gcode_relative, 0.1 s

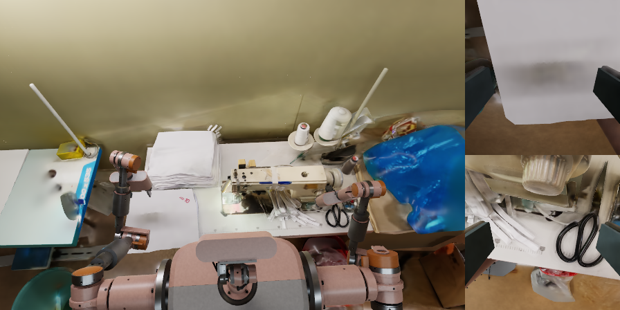R 373 -409 160, 27 4 -96, 18 -98 1, 78. L 443 407 170, -4 -2 -100, -1 -100 2, 78. Camera -95 10 1301, 54 -2 -84, -5 -100 -1

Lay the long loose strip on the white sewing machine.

T1 G91 G1 X-1.2 Y1.1 Z-12.2 A-0.1 B-0.1 C5.5 S78.0
